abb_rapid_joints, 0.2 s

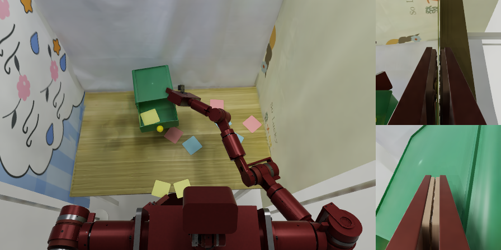R joints 151 -115 -88 -28 39 35 -10, 640 129 232, 60 72 -34, 35 -62 -70, 0. L joints 109 72 -34 -71 -10 -46 103, 179 142 1, 64 -77 1, 1 0 -100, 1. Camera -1 53 1313, 40 -1 -92, 0 -100 1
T_ROB_R: MoveAbsJ [150.5,-114.6,-88.0,-28.4,39.2,35.5,-9.7], vmax, fine, tool0;
T_ROB_R: g_MoveTo 0.0;
T_ROB_L: MoveAbsJ [109.1,71.7,-34.4,-71.3,-9.5,-45.6,103.0], vmax, fine, tool0;
T_ROB_L: g_MoveTo 0.9;

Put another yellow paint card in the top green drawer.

T_ROB_R: MoveAbsJ [150.6,-114.6,-88.0,-28.2,39.2,35.4,-9.8], vmax, fine, tool0;
T_ROB_L: MoveAbsJ [109.4,71.5,-34.5,-71.6,-9.6,-45.2,102.9], vmax, fine, tool0;
T_ROB_L: g_MoveTo 0.0;
